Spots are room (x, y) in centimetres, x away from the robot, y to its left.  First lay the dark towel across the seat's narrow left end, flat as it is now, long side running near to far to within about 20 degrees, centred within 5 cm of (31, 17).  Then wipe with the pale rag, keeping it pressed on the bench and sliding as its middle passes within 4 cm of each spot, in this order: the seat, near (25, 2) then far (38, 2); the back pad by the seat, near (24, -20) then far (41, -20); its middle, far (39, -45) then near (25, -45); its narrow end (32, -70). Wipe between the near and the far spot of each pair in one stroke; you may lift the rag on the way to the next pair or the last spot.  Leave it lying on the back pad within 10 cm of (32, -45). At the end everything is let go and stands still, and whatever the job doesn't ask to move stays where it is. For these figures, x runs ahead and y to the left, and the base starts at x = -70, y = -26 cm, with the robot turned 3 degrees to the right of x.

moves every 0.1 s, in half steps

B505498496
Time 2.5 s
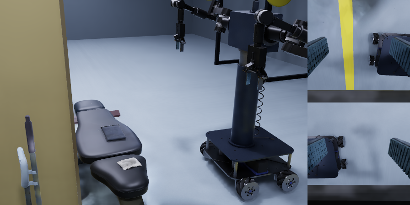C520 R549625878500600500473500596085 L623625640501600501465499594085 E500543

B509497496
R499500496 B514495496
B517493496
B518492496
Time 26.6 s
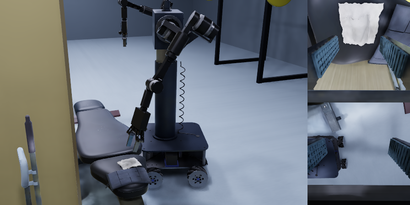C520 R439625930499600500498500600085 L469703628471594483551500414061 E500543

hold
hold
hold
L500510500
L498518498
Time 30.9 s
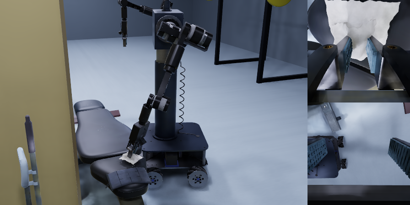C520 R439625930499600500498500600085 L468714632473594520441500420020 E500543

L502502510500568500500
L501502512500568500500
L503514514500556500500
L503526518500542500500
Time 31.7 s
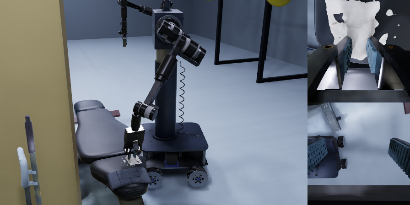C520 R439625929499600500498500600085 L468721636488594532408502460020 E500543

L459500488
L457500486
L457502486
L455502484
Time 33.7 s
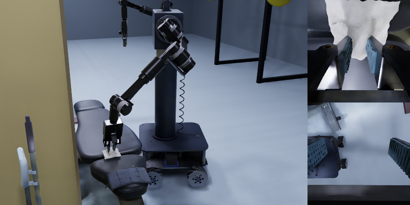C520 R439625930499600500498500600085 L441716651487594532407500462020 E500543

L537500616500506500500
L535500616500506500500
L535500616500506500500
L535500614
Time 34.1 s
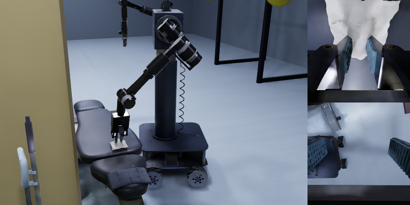C520 R439625930499600500498500600085 L448716677488594533406500465020 E500543

L528508591498504500500
L521516569
L512520541
L507522520
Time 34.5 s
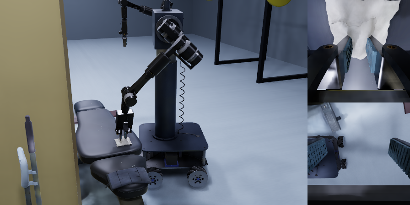C520 R439625930499600500498500600085 L452719690489594532406500467020 E500543

L504512510
L502504502
L500500500
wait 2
L488502495
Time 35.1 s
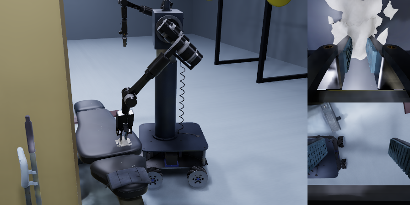C520 R439625930499600500498500600085 L453721690489594532406500467020 E500543

L478504491
L468502489
L459500486
L455500484
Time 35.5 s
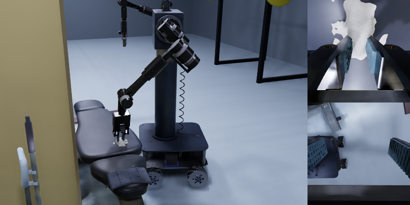C520 R439625929499600500498500600085 L448721688490594533406502466020 E500543

L455500484
L455500484
L455502484
L455502482
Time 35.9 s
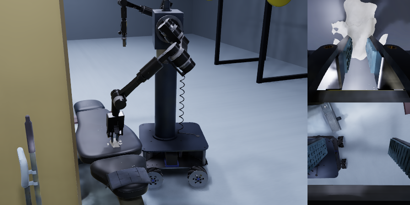C520 R438625929499600500498500600085 L439721685490594533406502466020 E500543

L453500483
L453500483
L455502484
L455502484
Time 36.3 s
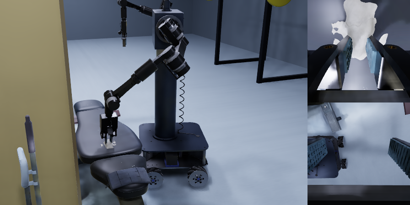C520 R438625929499600500497500600085 L431721682490594533406502466020 E500543

L455500484
L455502483
L455502483
L455500483
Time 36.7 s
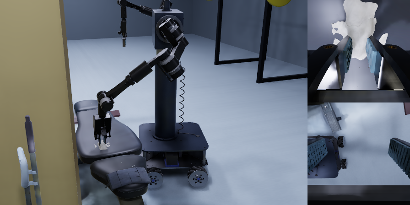C520 R438625929499600500497500600085 L422721678490594533406502465020 E500543

L455502483
L457500486
L457498485
L470482502
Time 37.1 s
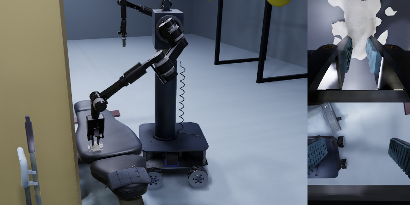C520 R438625929499600500497500600085 L413720675489594532406501465020 E500543

L481466521
L481474553500498500500
L478488575500494500500
L471494601500492502500
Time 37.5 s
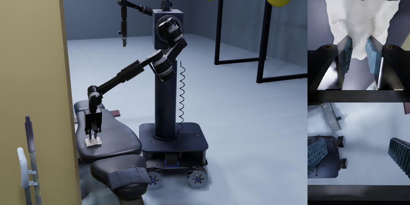C520 R439625929499600500498500600085 L408716688488594531408501462020 E500543

L466498616500490502500
L468500623500490500500
L468502623500490500500
L466502622500490502500
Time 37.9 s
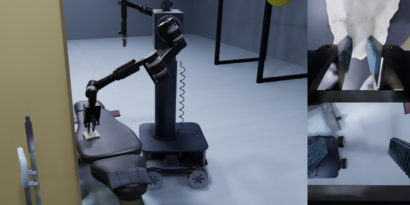C520 R439625929499600500498500600085 L400717714485594530412501452020 E500543

L466500620500490502500
L473506599500494500500
L480514577500496500500
L488518545
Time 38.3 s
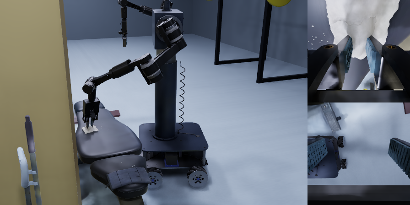C520 R439625930499600500498500600085 L394718733482594529415500448020 E500543

L495520524
L500512510
L500502504
hold
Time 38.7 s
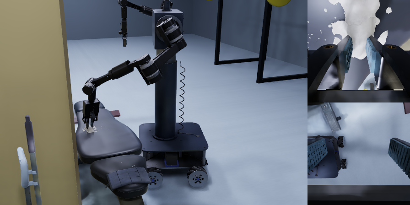C520 R439625930499600500498500600085 L394720735482594529415500448020 E500543

hold
L512500507
L524502509
L537502512
L547502514
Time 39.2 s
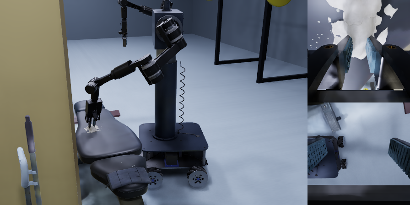C520 R439625930499600500498500600085 L398720738481594529415499447020 E500543

L551502514
L551500514
L553502515
L553502517
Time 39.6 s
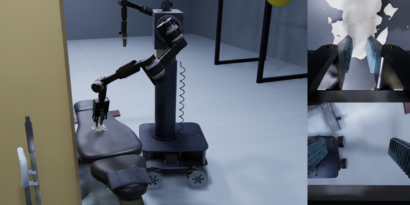C520 R439625930499600500498500600085 L409720742481594530415500448020 E500543

L551500516
L551500514
L551502514
L549502514
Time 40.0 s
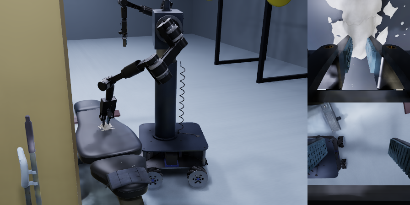C520 R439625930499600500498500600085 L420720746481594529415499448020 E500543

L549502514
L551502514
L531488516
L511474517
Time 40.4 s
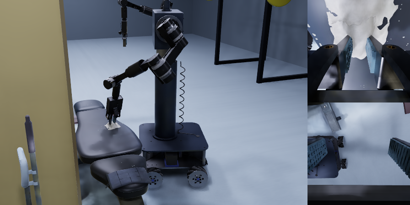C520 R439625930499600500498500600085 L429719750483594529415501448020 E500543

L486474533
L466476548500496502500
L446486575500494502500
L433498593500494500500
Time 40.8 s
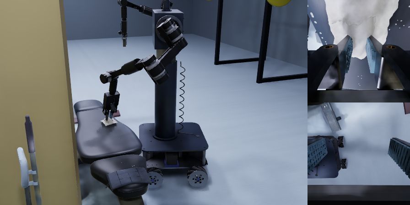C520 R439625929499600500498500600085 L420716761481594528417500444020 E500543

L429498605502492500500
L429498607502492500500
L429498609500492500500
L429498609500490500500
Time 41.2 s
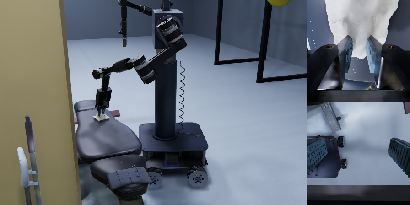C520 R439625929499600500498500600085 L404716782479594527421500438019 E500543

L433498605500492500500
L437498599500492500500
L454510576
L471522555
